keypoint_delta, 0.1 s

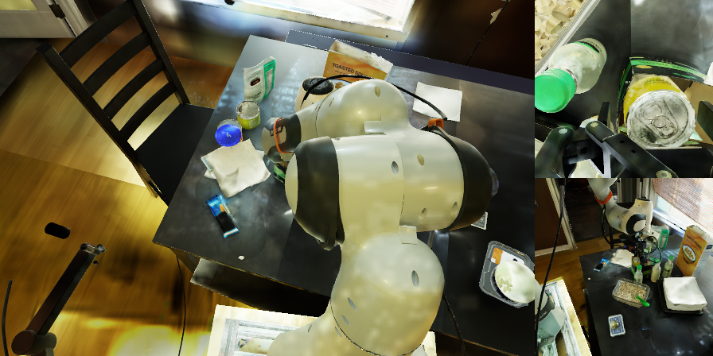R 106 910 517, 0 100 -2, -95 0 31, 81. Camera 1035, 0 89 46, 100 0 0

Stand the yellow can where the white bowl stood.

R500501500495501503503500501
